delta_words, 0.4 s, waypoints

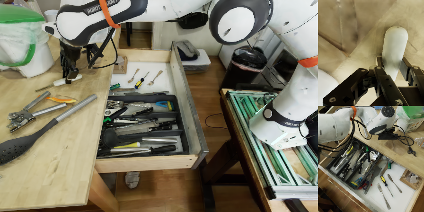R -356 440 511, -38 91 -17, 59 10 -80, 28. Camera 457, 6 75 66, 100 -7 0

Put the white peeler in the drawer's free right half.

R right 18 up 47 away 11 tipaway 0 close 28
